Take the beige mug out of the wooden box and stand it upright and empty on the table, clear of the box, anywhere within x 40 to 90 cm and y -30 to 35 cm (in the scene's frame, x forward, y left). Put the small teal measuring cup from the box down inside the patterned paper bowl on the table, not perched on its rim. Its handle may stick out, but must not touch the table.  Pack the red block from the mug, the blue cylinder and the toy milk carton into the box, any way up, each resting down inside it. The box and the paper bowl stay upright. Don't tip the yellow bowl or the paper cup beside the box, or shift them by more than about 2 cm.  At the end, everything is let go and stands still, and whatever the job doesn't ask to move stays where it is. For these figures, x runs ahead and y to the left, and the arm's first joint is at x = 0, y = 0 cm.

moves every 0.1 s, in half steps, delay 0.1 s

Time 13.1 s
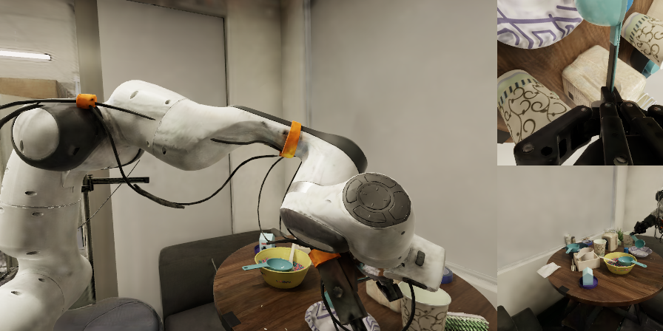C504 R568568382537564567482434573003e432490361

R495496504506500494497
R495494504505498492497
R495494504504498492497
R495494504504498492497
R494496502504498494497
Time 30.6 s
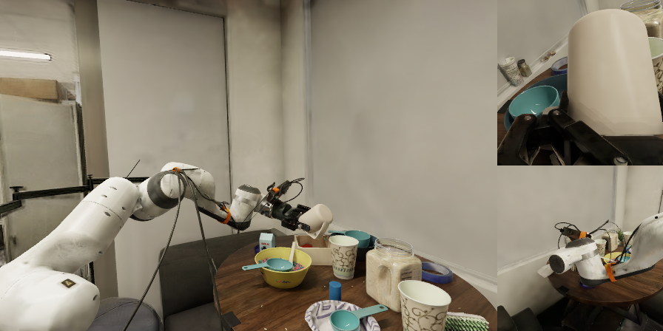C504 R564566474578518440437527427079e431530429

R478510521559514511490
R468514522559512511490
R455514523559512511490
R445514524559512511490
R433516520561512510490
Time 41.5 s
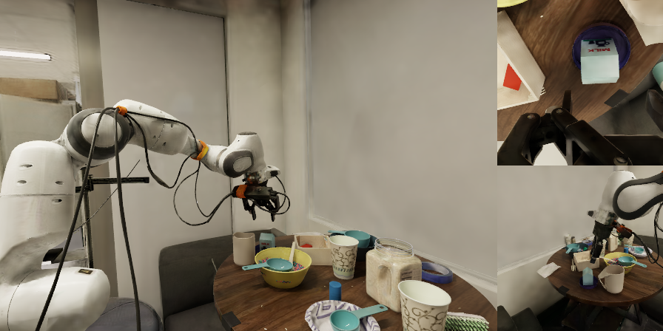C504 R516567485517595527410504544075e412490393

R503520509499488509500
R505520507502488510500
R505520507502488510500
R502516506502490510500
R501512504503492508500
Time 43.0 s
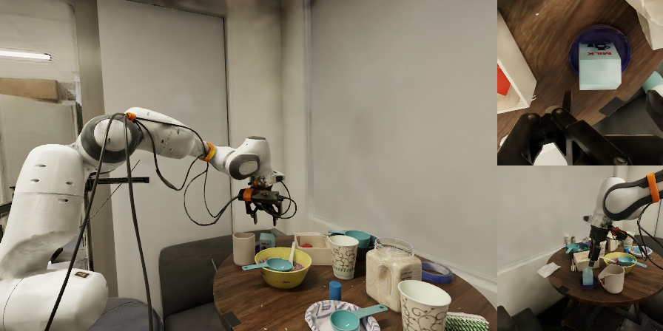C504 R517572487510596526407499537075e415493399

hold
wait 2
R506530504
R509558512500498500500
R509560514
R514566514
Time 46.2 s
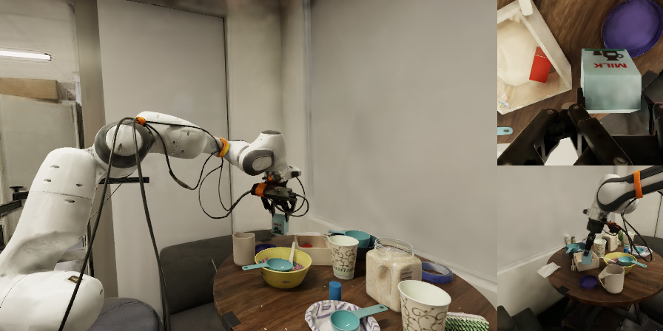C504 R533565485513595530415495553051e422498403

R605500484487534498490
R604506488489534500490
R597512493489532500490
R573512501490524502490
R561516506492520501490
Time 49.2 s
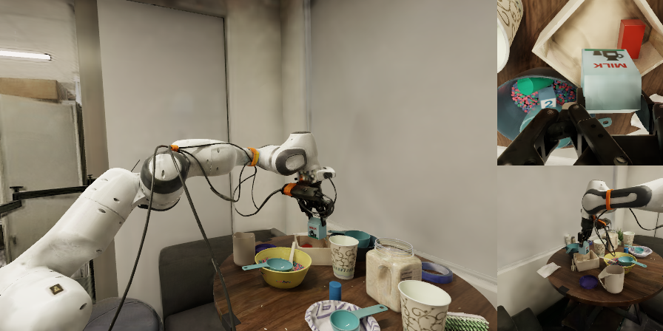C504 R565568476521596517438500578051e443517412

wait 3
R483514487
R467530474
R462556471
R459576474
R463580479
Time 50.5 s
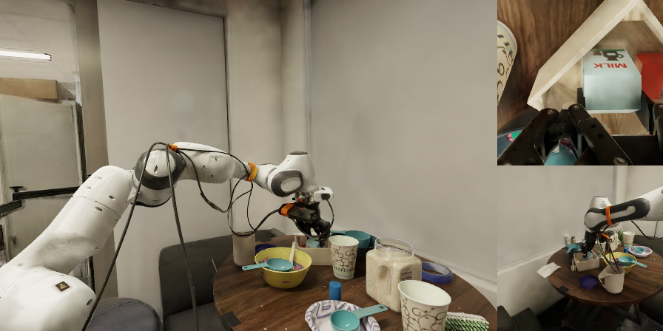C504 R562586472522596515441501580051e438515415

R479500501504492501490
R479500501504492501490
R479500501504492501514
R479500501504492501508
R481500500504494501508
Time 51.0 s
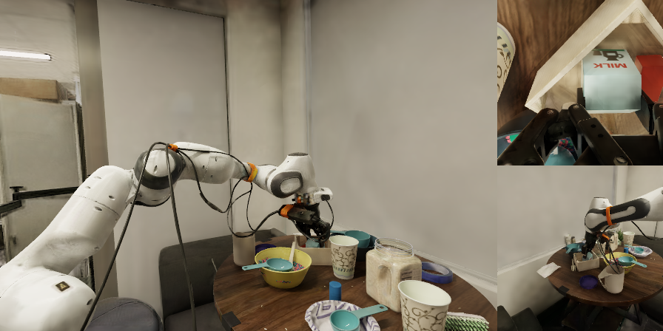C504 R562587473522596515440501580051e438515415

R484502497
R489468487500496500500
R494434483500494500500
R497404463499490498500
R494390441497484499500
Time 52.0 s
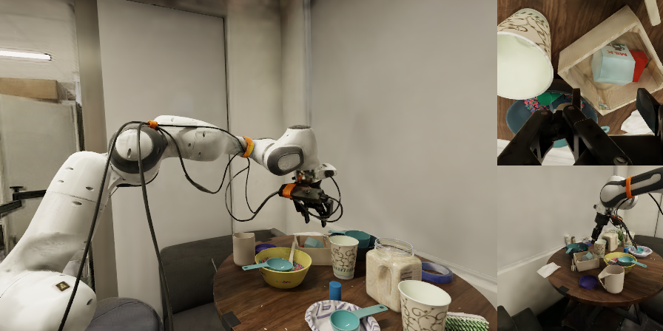C504 R558563459521594526427498568059e432500400

R485488395496484499495
R487494394496484499495
R492496395495486498500
R497500391497486497500
R498502388496486495500
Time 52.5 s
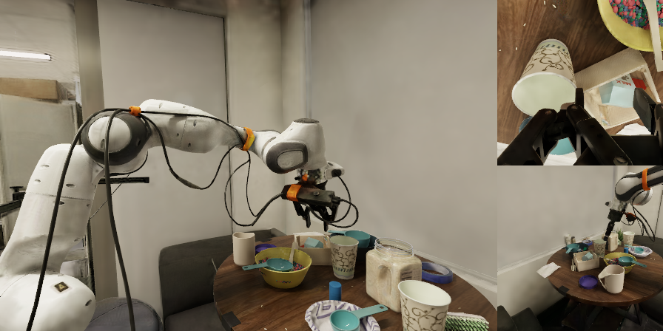C504 R554561442517594530419496559054e428493389

R501504391496486495500
R501508389496486495500
R502510389498486494500
R506512392498488494500
R508518391498488494500
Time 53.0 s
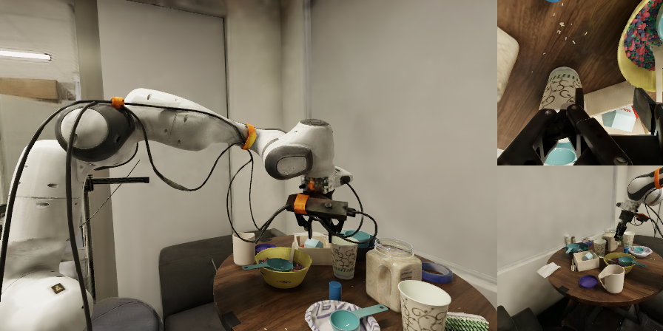C504 R552564425514593533413496548054e426489380

R508522393498488494500
R509522401498490494500
R513514423498494494500
R517512436499496496500
R521510446499498496500
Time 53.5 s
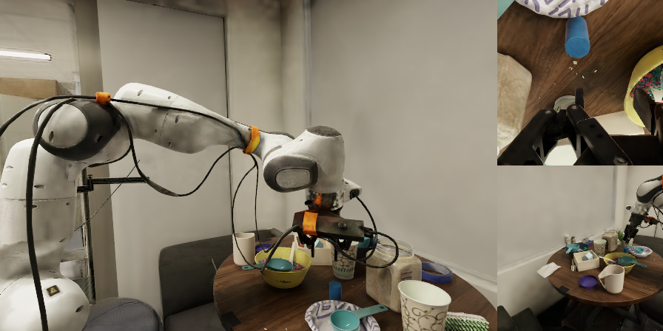C504 R549570410512593535408497540054e424488374

R522510449499500496500
R525510451499500496500
R526506454
R527502456499502496500
R529502458
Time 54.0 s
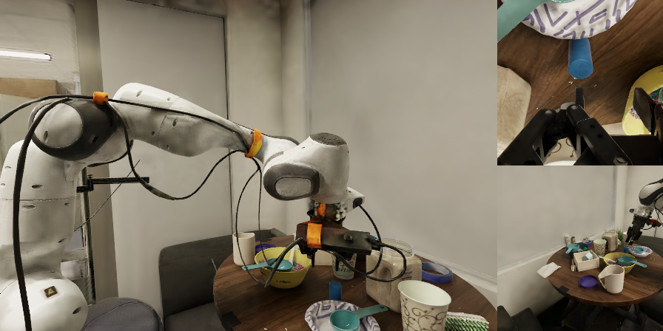C504 R548574405511593536406497534054e424488373

R530500459499504496500
R530502459
R531500461499504496500
R530498466499506496500
R532494470497506497500
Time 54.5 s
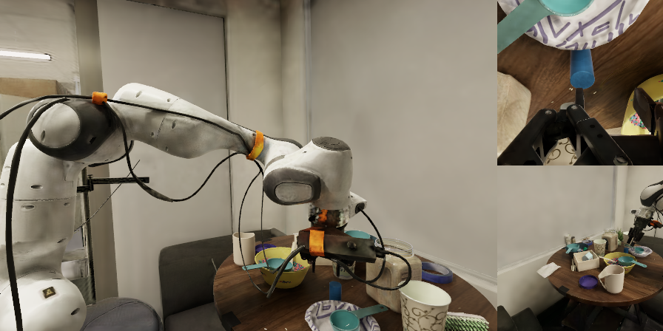C504 R547576402510592537405497532054e425488372

R532492471497508497500
R533490473497508497500
R533490473497508497500
R530492477497506497500
R526494484497504499500
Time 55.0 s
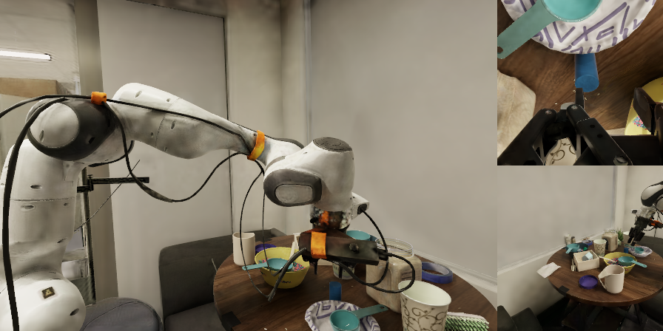C504 R548576400511592538406498533054e425488372

R519498493
R510502498
R503502501
hold
R494498500
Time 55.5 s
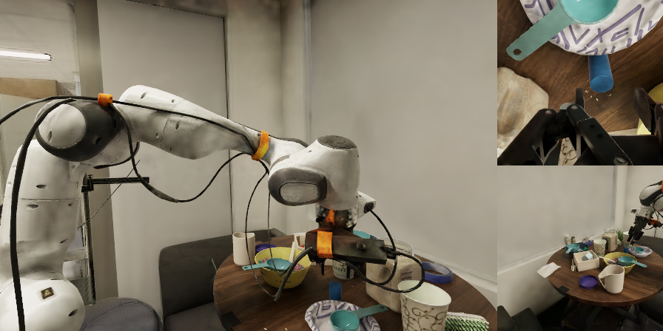C504 R552576398513592536406500535054e427489374

R494496500
R494496500
R496498499
R496498501
R496498501
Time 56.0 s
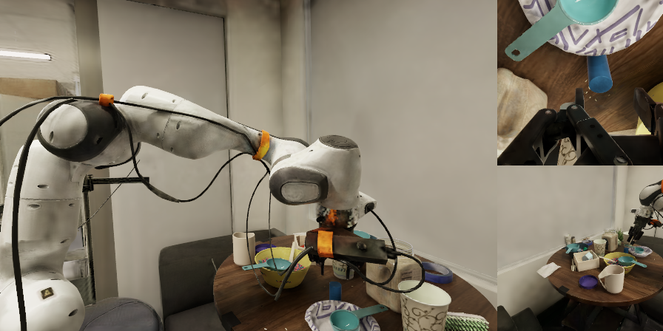C504 R552576398512592536406499535054e427489374

R496498501
R496498501
R496498501
R496498501
R496498501
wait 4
R498502501
R498504501
R503532509
R509558518
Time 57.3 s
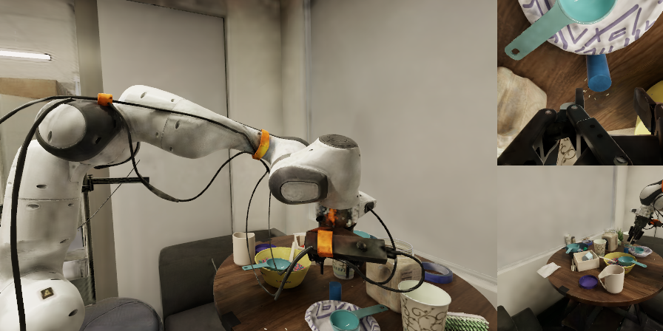C504 R552575398512592537406499535054e427489374

R512558515
R521566512495502498500
R527568511494504496500
R527560509494504496500
R526552508494502496500
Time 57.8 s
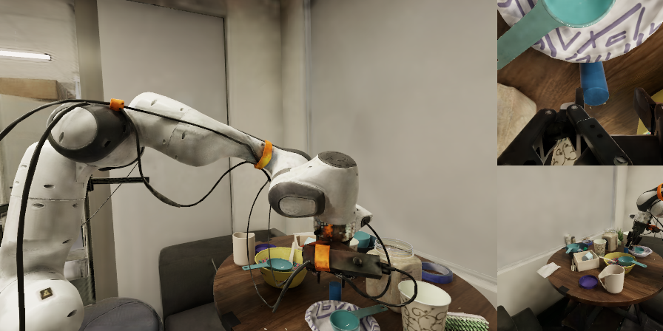C504 R551583402511592538406497534054e429490376

R524536502494502496500
R522522496496502495500
R521512494
R519508493
R519508495
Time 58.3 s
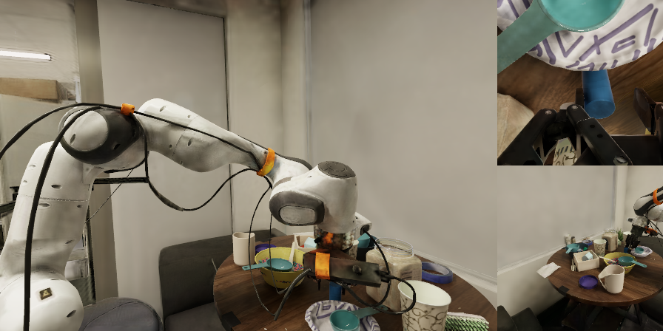C504 R551589404511592537406498534054e431491379

R518508496
R516508496
R512508498
R508504499498500501460
R506500500498500501460
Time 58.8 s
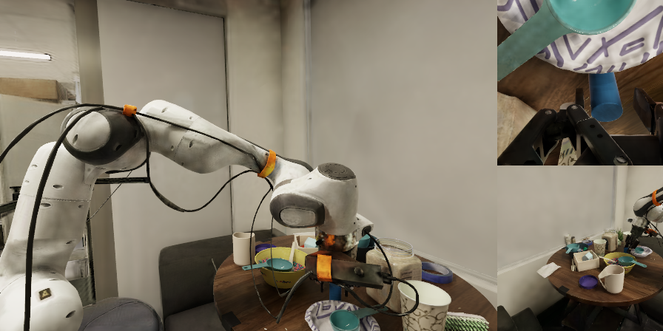C504 R553590403513592536406499535052e431492380

R504496501500500500460
R504494501500500500460
R503496501500500500468
R500496500501500502471
R499470504501500502471
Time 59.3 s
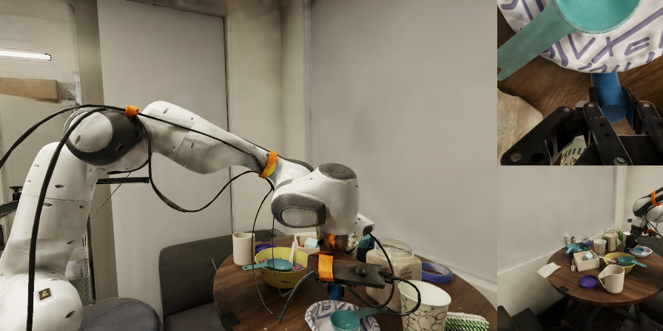C504 R554590403513593535406500535029e432492380

R498442507501500502471
R497408522
R494386532
R493374551
R493374568498504505490
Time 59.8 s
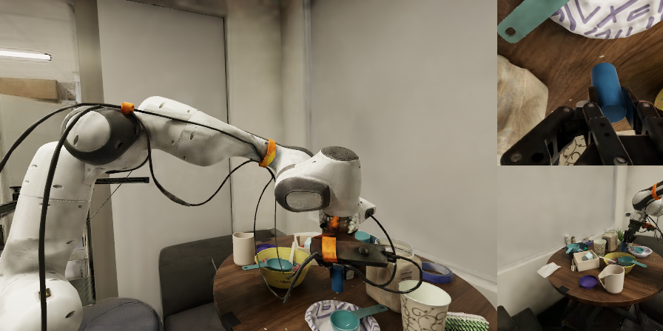C504 R557578407514592537406501534029e431492379

R493388587498504505490
R498404601495504504490
R501432597493504505490
R505456592491506505490
R510474581489506506490
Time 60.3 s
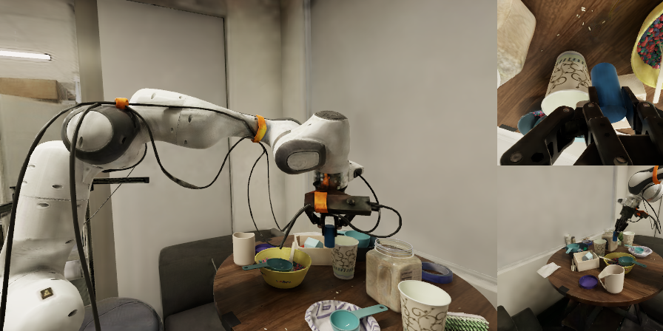C504 R557558425514591540406500533029e430492381

R515488577489506504490
R516494581491506503490
R516496586491506503490
R515500590493506505490
R516502592495506504490
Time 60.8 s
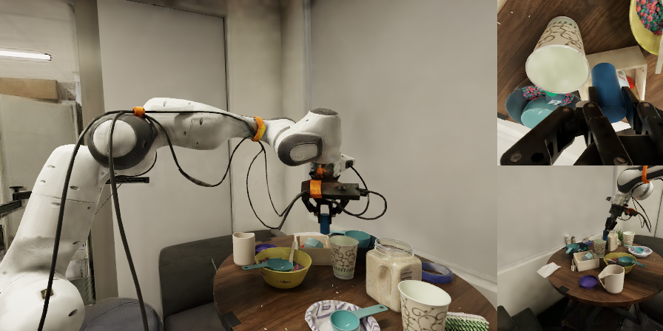C504 R560555440513592538406500533029e434495387

R518504591497506503490
R518510591497508503490
R520516591497508503490
R520518591497506503490
R520524591497506503490
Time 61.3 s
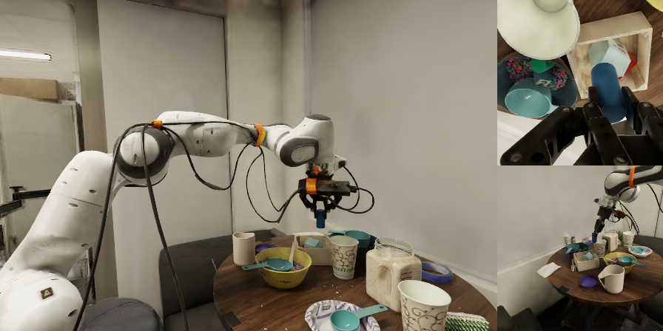C504 R562556458514592537406500534029e439502395

R521528588497506503490
R519530582497506503490
R515522560497506503490
R514522550497506503490
R511518543497506503490
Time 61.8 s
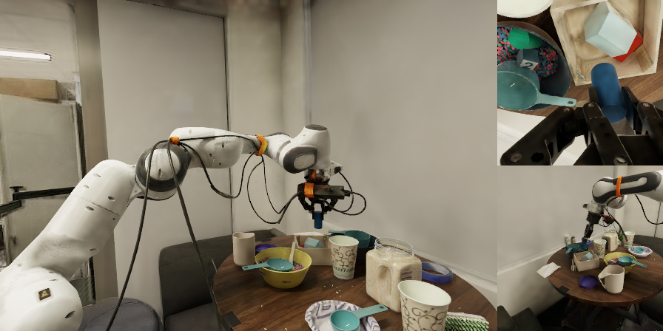C504 R564562474513592537406500534029e446511403

R507516538497506503490
R504516535498506501490
R501514532498506501490
R501510527
R502506525
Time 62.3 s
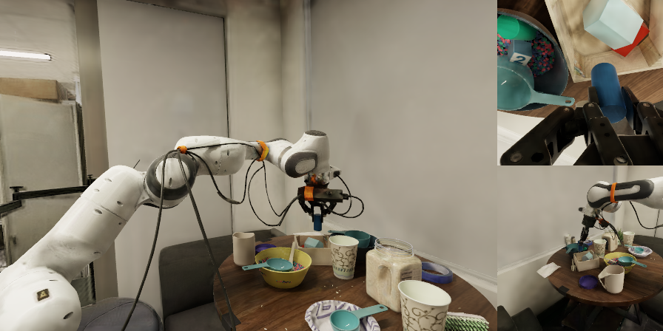C504 R566566480513592536406500534029e449517405

R502506525
R502506523
R502506518
R501502515
R502500510
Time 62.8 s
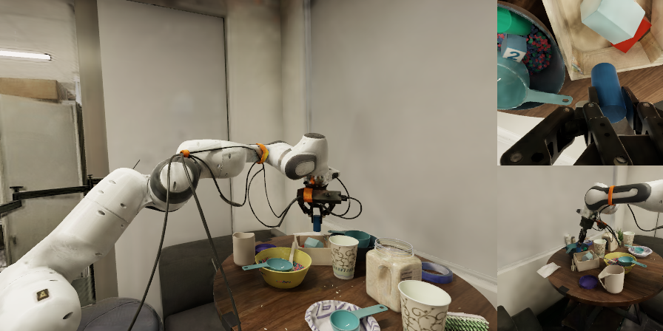C504 R566568483513592536406500534029e451519407

R501496508
R500496506
R498496507
R498498507
R498500505
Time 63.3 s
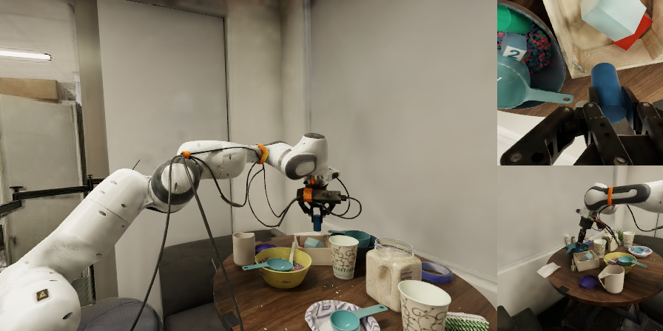C504 R567568484514592536407500536029e451520407

hold
hold
hold
R499500498
R502500499
hold
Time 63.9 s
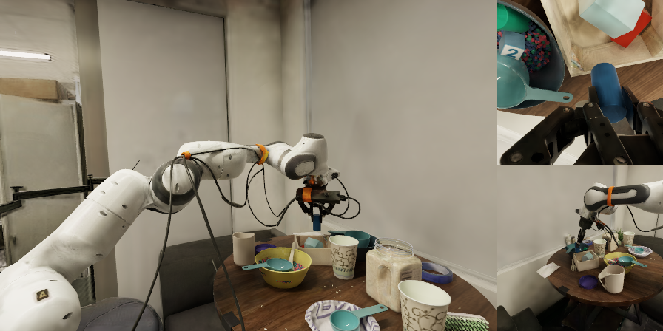C504 R567568485514592536407499537029e451521407

hold
R501500496
R502500495
R502500493
R502500495
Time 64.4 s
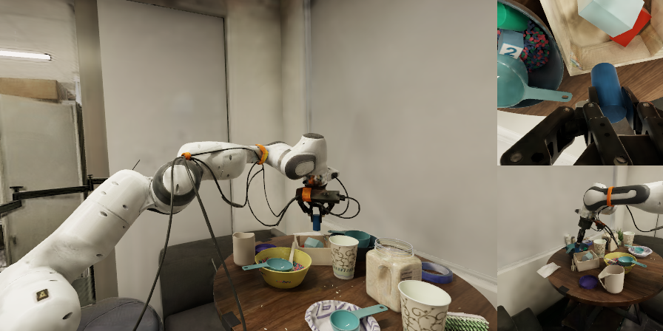C504 R567568486514592536407499537029e452521407

R501500496
hold
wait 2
R500502494498514501490
R502504487498528501490
R501512485500534500490
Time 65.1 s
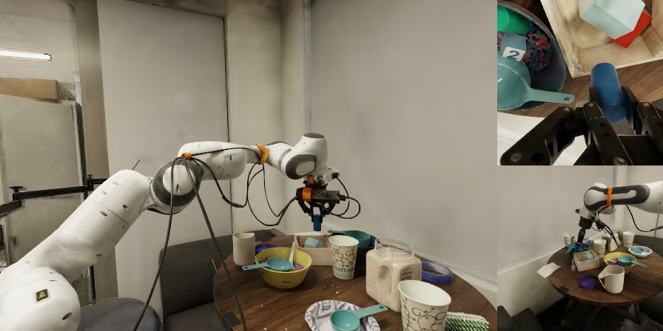C504 R567568485514593535408499540029e451521408

R499520485499538498490
R491540486500530500490
R486554486502524499490
R484566486502514499490
R484574485502508499490
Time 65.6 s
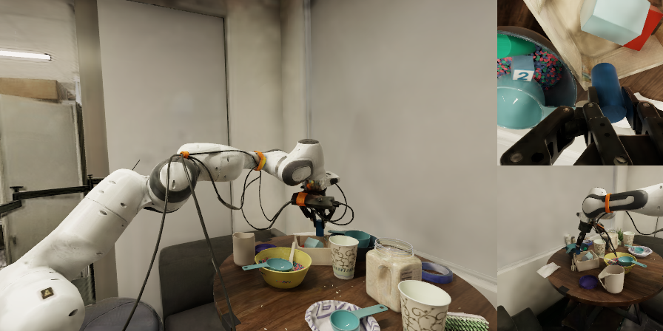C504 R569573484520593531416500555029e449520410

R483566487
R481556490
R482540496
R482530498
R485516499
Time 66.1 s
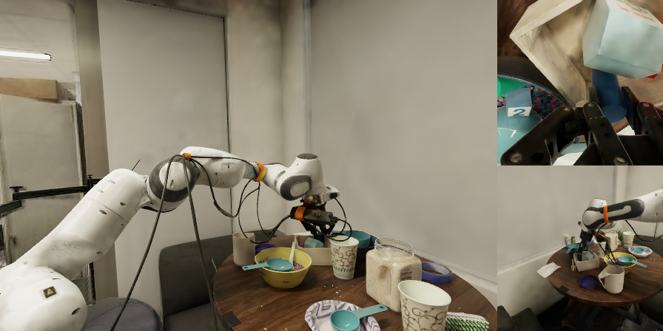C504 R569586482521593529419500559029e447520411

R485506499
R487500500506496498490
R487498500506496498490
R485496501506496498514
R485496501506496498510
